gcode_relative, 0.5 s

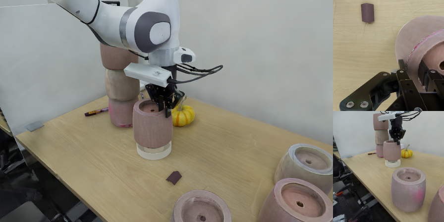R 554 -11 185, 0 0 -100, 0 100 0, 23. Camera 76 -368 556, 69 50 -52, 59 -81 0

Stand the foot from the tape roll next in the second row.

G91 G1 X-9.8 Y-66.7 Z0.2 A0.0 B0.0 C0.0 S0.0
